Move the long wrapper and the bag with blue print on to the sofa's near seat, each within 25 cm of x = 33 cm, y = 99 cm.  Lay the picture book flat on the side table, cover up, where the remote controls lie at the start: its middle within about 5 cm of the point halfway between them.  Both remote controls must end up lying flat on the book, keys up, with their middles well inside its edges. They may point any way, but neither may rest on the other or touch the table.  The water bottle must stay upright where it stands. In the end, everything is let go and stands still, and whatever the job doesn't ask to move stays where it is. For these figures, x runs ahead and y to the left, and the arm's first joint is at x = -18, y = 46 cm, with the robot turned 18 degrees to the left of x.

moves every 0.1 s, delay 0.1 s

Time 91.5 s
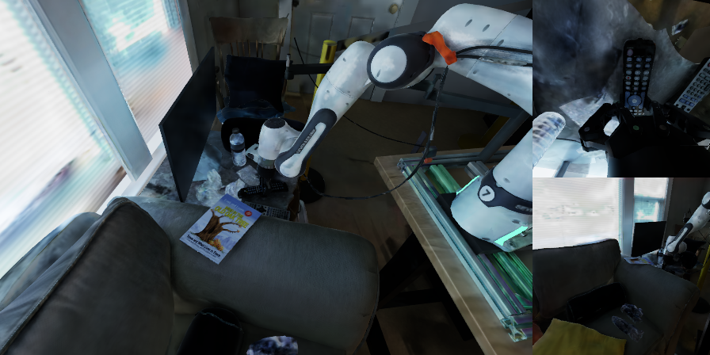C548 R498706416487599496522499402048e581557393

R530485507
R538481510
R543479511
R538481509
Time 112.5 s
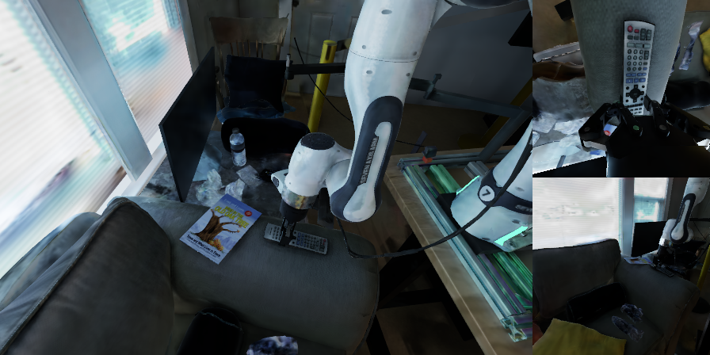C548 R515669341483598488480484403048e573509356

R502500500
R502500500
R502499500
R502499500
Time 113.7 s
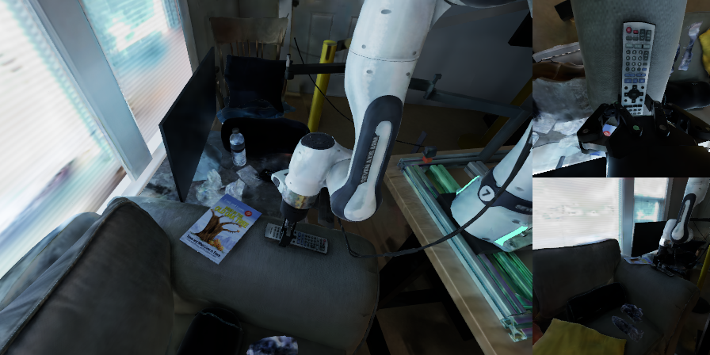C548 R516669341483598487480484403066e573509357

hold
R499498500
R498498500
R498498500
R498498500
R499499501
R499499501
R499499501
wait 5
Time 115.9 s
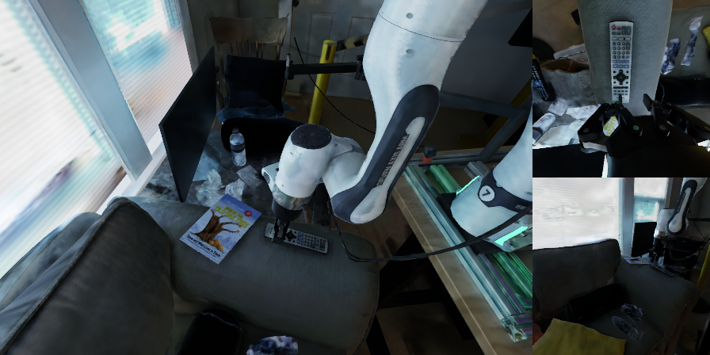C548 R509654335488599508474505403052e579498330

R452500474525511495500
R449504473526510495500
R447507476527510495500
R445510479528509496500
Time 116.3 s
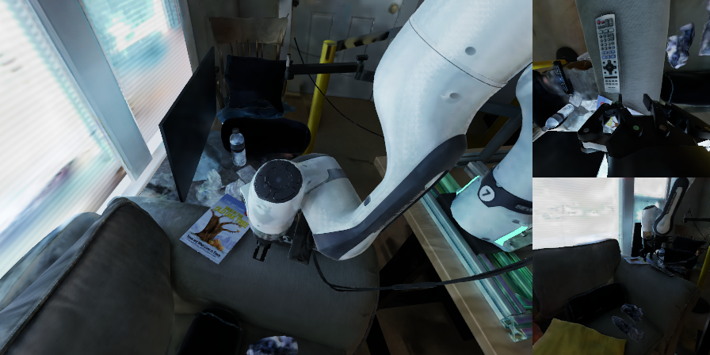C548 R500651327496596529467526410052e580503311

R444510480528509496500
R443512480529508496500
R445513480528507496500
R454514484522504498500
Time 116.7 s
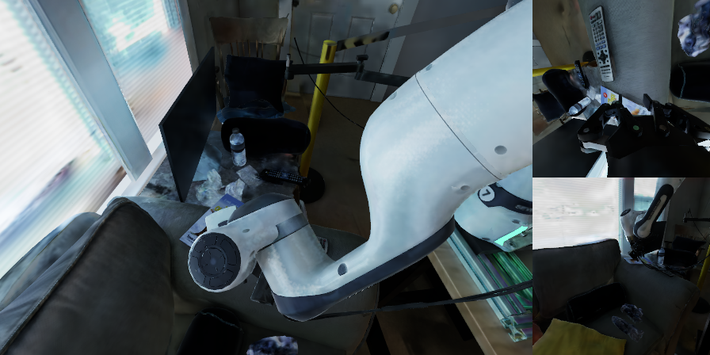C548 R488650321507585552460550423052e577518299

R459520486515501499500
R464523489509499500500
R468522490505499500500
R473520490503499500500
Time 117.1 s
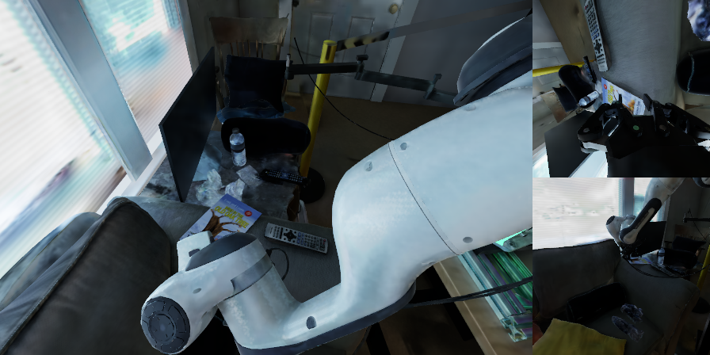C548 R478653319508578562459559431052e572535296

R477519490
R482518488
R485518486
R488518485
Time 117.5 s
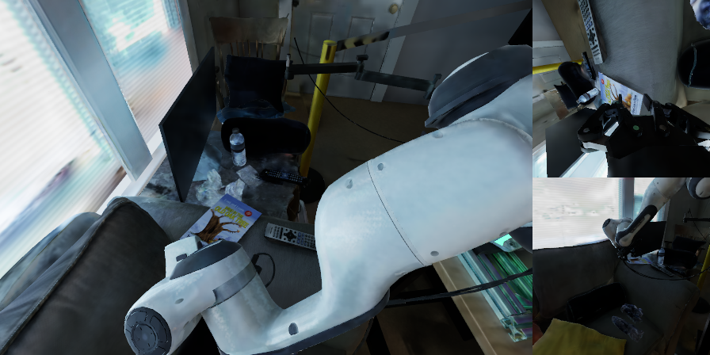C548 R473655319508577564458560432052e570543297

R489518484
R490518484
R493517485
R497517485498499498500
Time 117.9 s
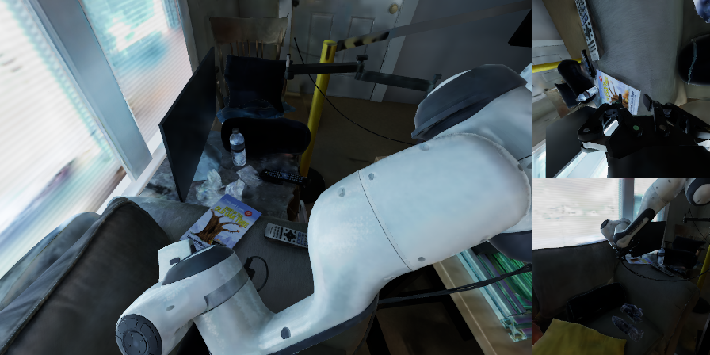C548 R470656319507576565457561433052e569547299

R500516485498499498500
R501515485497499498500
R502514485497499498500
R502514485497499498500
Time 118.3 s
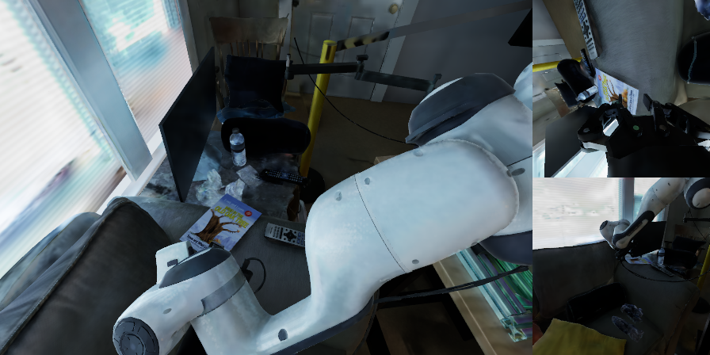C548 R470657318508576564457561433052e568550299

R501511488498498498500
R500508491
R499503494
R499500497
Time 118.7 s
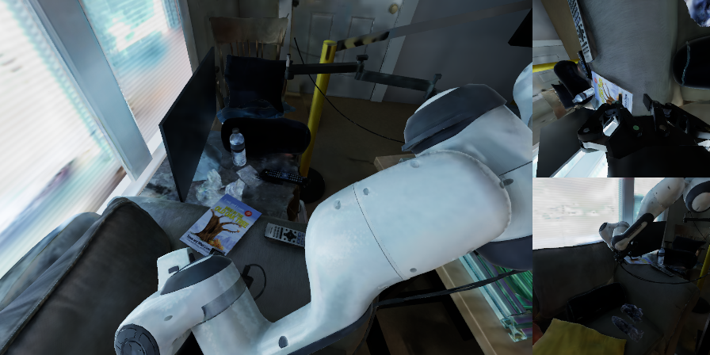C548 R470660315508577563459560432052e568552299

R500498499
R500497501
R501498501
R501498502
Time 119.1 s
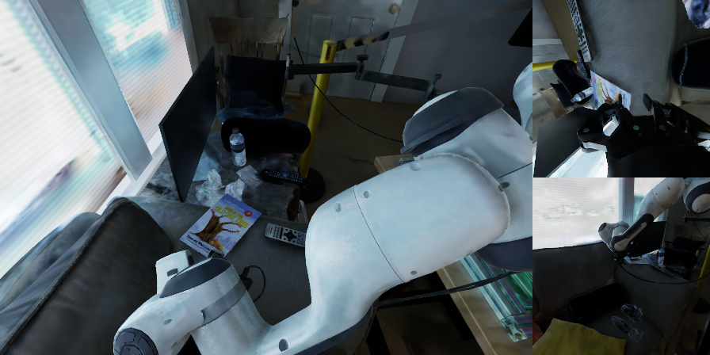C548 R470660315507577564459561432052e568553299

R501498502
R501498502
R501498502
R501498502
R501498501
R501499501
R502499501
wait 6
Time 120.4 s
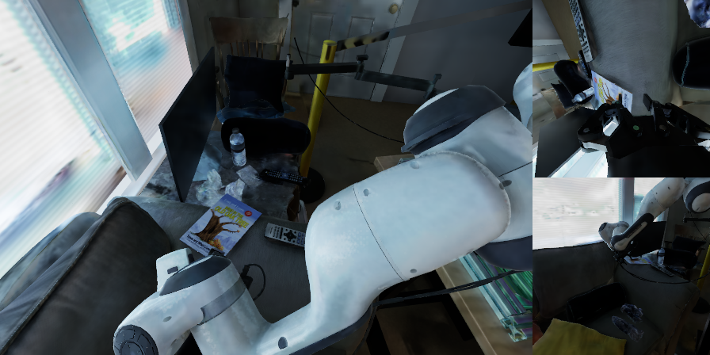C548 R470659316508577564459561432052e568552299

R500501498
R499501498
R499501499
hold
